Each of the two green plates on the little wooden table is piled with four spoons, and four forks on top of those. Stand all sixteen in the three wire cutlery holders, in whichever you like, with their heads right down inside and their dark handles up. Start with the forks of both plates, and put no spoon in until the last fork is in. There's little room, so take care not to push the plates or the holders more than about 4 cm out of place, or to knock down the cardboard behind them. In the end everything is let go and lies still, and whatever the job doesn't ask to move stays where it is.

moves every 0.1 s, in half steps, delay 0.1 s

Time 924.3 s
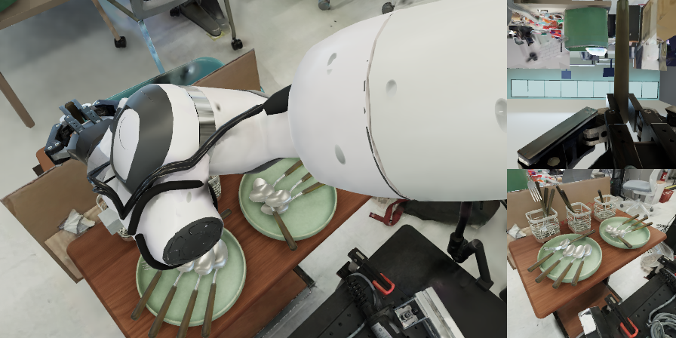C557 R428625355438527574424502435015e553546268

R484548504492496500490
R486546503492496500490
R488546503492498500490
R490542500492498500490
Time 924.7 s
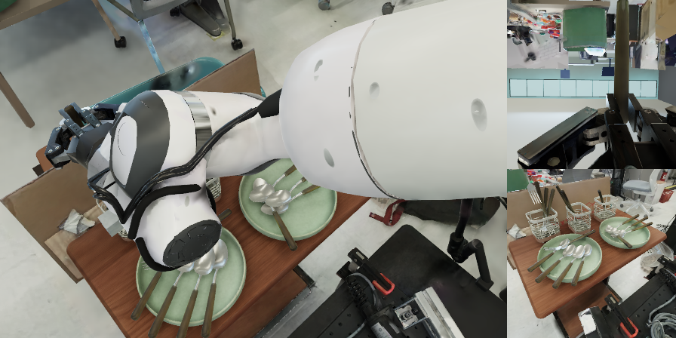C557 R427627356437527573424502435015e552547270

R490540500491498498490
R490538500491498498490
R492536500493498497490
R492534500493498497490
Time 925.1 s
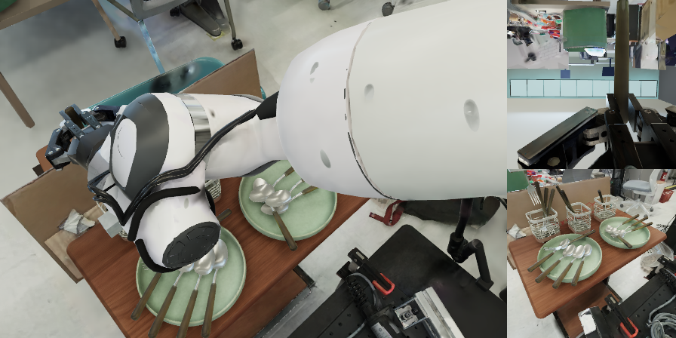C557 R427628356437526573424501435015e551548270

R492536500493498497490
R492532502493498497490
R495522503494498499490
R494512501
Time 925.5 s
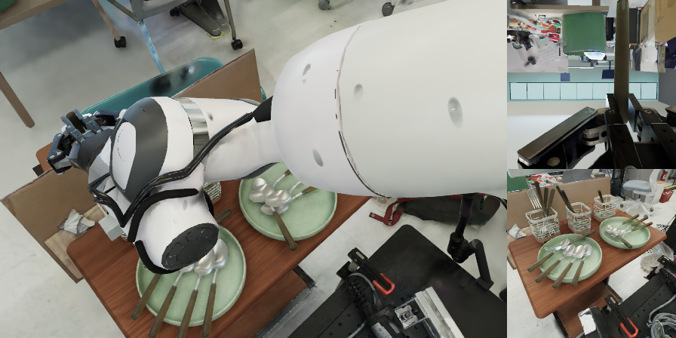C557 R427632356437528573424501435015e550548271

R498502499
R499498496
R501496496
R501496496
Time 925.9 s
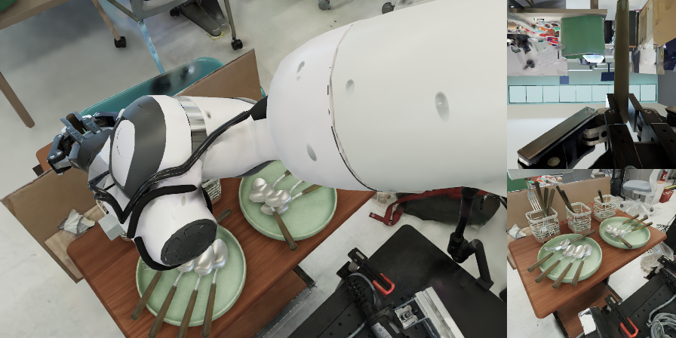C557 R426633356437529572425500434015e550549273

R503498497
R503498497
R504498499
R504498499
R504498499
R504498499
R504498499
R504498499
R504498499
R504498499
R504498499
R504498499
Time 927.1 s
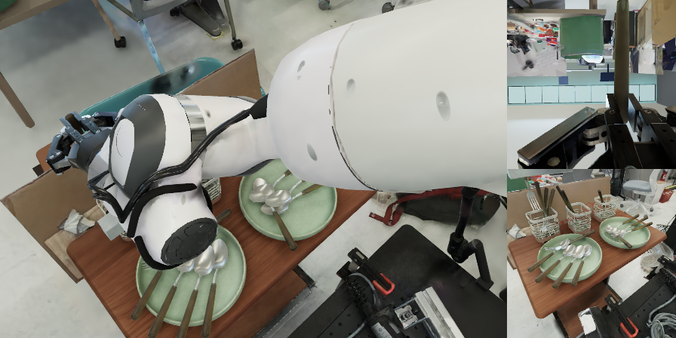C557 R426633356437529572425499434015e550549273

R504500499
R503500497
R503502497
hold
hold
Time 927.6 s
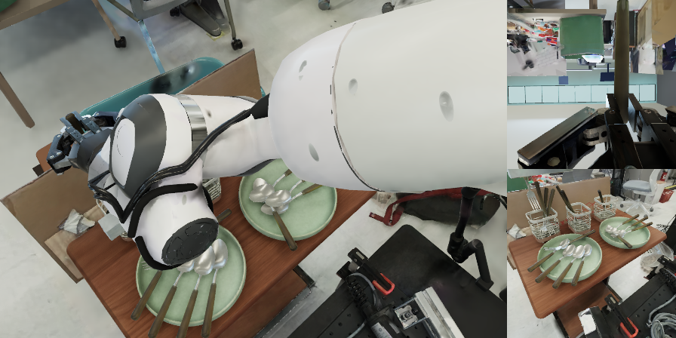C557 R426632356437529572425499434015e550549272

hold
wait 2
R494528499500500498490
R485558497
R485556499
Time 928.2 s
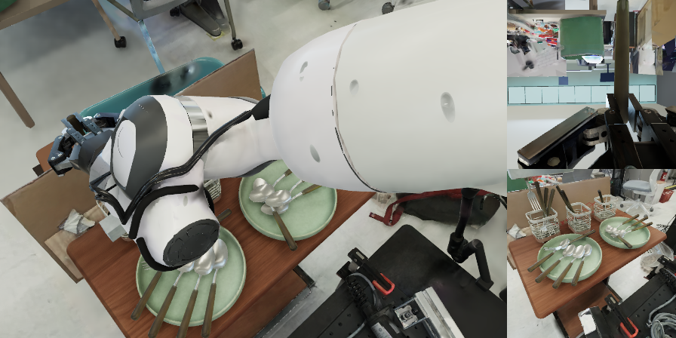C557 R426633355437530571425500434015e550549273

R485574495
R486578493
R488578491
R488570491
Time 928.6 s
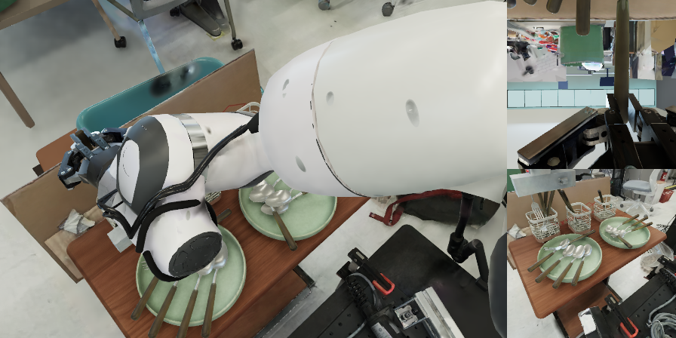C557 R427643355437532571425500434015e548551275

R486560493e485528532
R486548495e489526533
R487536499
R491530504
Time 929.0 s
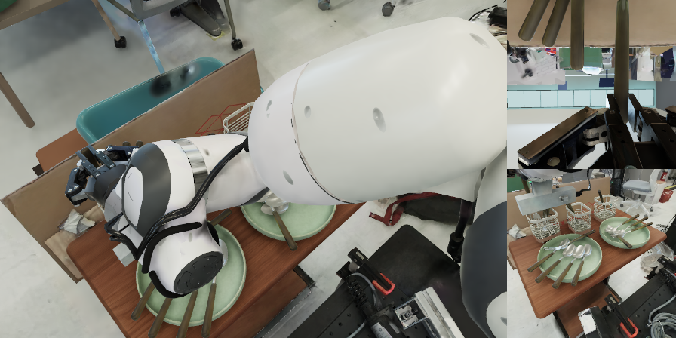C557 R427651352437531571425500433015e546554277

R491528506
R491526506
R489524505
R493524504e500518529
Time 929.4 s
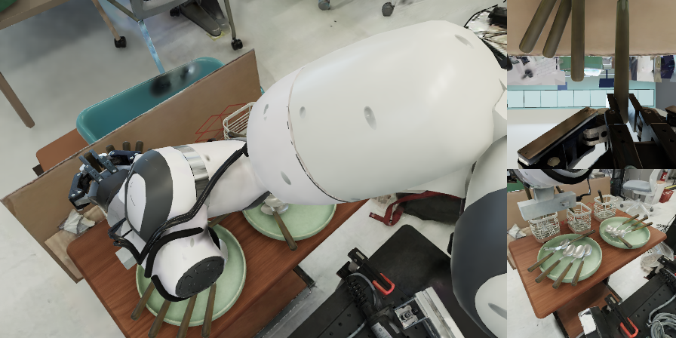C557 R427654352437531571425500433015e546555279

R496524501e502518528
R499524502
R497520505
R493514506
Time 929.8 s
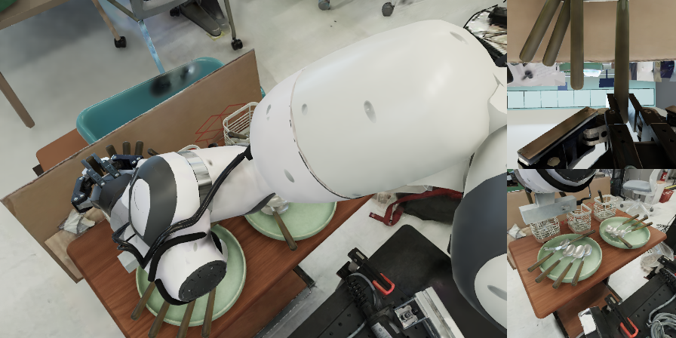C557 R427656352437531571425499433015e546556281

R491510504
R491508504
R491508506
R493510506
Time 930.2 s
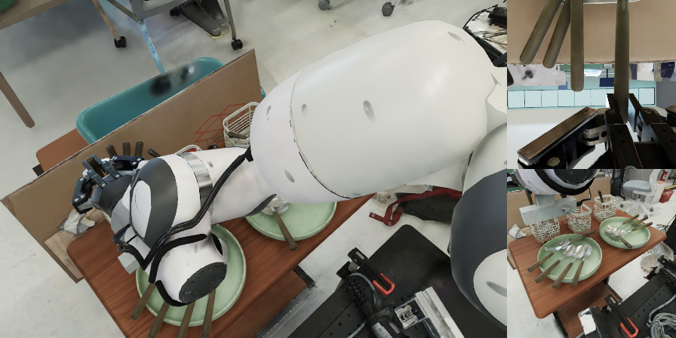C557 R427656352437531571425499434015e546556282

R495508505
R495504505
R495500505
R495496503
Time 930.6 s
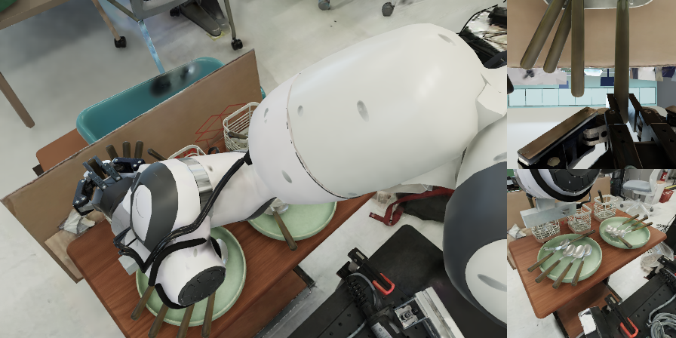C557 R427658352437530572425500434015e546557283

R495496503
R496500501
hold
hold
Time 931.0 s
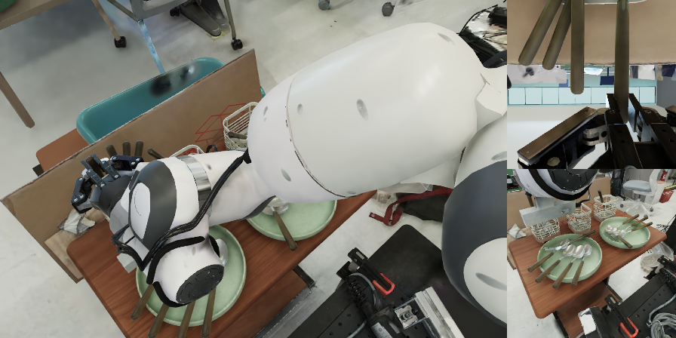C557 R426657353437530572425500434015e546558283

hold
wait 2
R500500498498500499516
R500500498498500499516
R501498498498500499516
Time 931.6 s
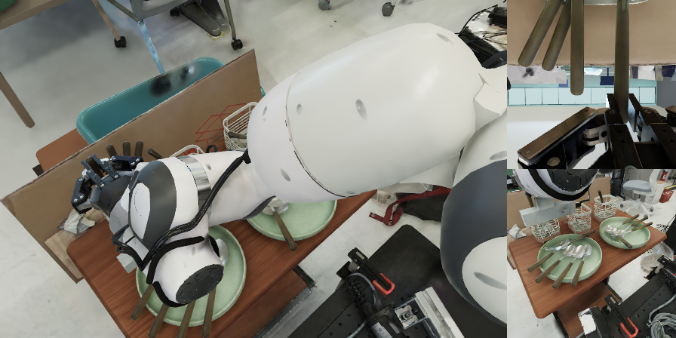C557 R426657353437530572425500434019e546558283

R503496497498500499507
R515472486497502497500
R527448475495502497500e538460471
R547434471487512489500e547444454
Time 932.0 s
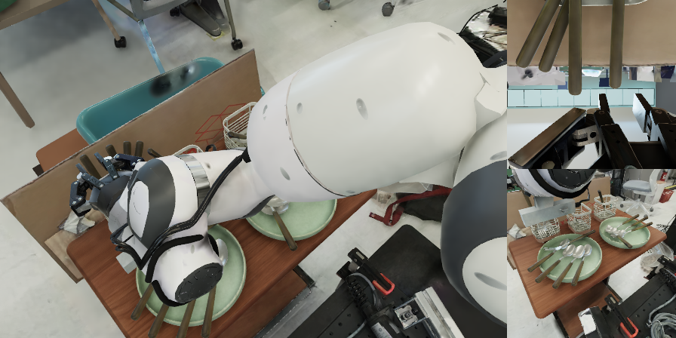C557 R426657352437531571425500434031e546557282

R567430472479522482500
R582444475474530477515
R585456476472534478515
R586474482471536480512
